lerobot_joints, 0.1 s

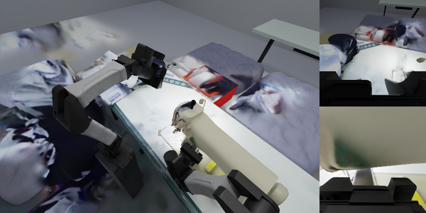R joints 78 134 71 31 80 40, 256 49 207, 99 -7 -9, -8 -99 -14, 37. L joints -1 72 71 -41 -1 0, 338 366 417, 75 0 -66, 0 -100 -1, 74. Camera -118 -3 922, 53 38 -76, 60 -80 1
{"right_j1.pos": 77.7, "right_j2.pos": 134.0, "right_j3.pos": 71.1, "right_j4.pos": 30.7, "right_j5.pos": 80.3, "right_j6.pos": 39.8, "right_grip.pos": 49, "left_j1.pos": -0.9, "left_j2.pos": 71.8, "left_j3.pos": 71.2, "left_j4.pos": -40.7, "left_j5.pos": -0.8, "left_j6.pos": 0.3, "left_grip.pos": 100}

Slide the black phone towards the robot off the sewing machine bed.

{"right_j1.pos": 81.9, "right_j2.pos": 134.3, "right_j3.pos": 77.6, "right_j4.pos": 4.7, "right_j5.pos": 75.5, "right_j6.pos": 59.9, "right_grip.pos": 42, "left_j1.pos": -0.9, "left_j2.pos": 71.8, "left_j3.pos": 71.2, "left_j4.pos": -40.7, "left_j5.pos": -0.8, "left_j6.pos": 0.3, "left_grip.pos": 100}
